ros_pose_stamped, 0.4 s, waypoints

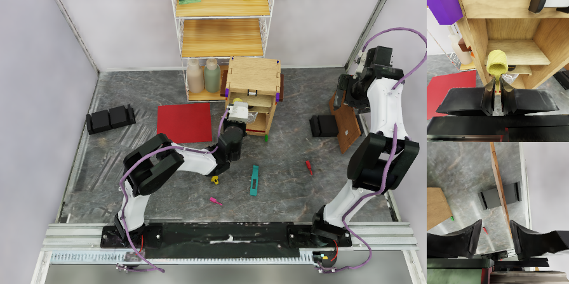R 385 -418 182, 46 -11 -88, -23 -97 0, 70. L 389 -48 147, 99 -13 -1, -13 -99 0, 8. Camera -189 12 955, 50 2 -87, 0 -100 -3
right_pose: {position: {x: 0.3852, y: -0.4185, z: 0.1824}, orientation: {x: 0.963, y: -0.114, z: 0.243, w: 0.030}}
right_gripper: {position: 0.0698}
left_pose: {position: {x: 0.3894, y: -0.0475, z: 0.1473}, orientation: {x: 0.710, y: -0.048, z: 0.701, w: 0.047}}
left_gripper: {position: 0.0083}

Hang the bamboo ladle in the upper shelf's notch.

right_pose: {position: {x: 0.3851, y: -0.4186, z: 0.1824}, orientation: {x: 0.963, y: -0.114, z: 0.243, w: 0.030}}
right_gripper: {position: 0.0705}
left_pose: {position: {x: 0.4014, y: -0.0481, z: 0.1480}, orientation: {x: 0.712, y: -0.049, z: 0.699, w: 0.046}}
left_gripper: {position: 0.0000}
